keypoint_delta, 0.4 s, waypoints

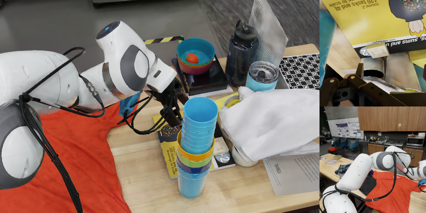R 75 853 695, 56 82 -8, 7 4 100, 87. Camera 983, 0 76 65, 100 0 0

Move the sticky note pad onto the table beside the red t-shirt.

R548543522478497478531488467
